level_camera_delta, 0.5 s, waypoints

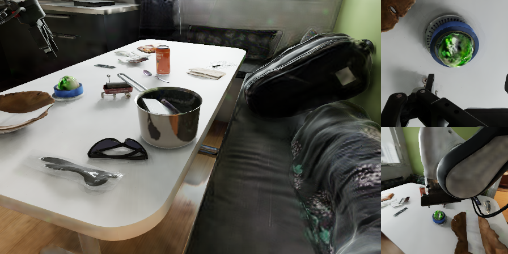R -442 217 810, 27 95 13, -36 -3 93, 88. Camera 356, 2 50 86, 100 -4 0

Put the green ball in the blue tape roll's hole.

R504487492497501498499
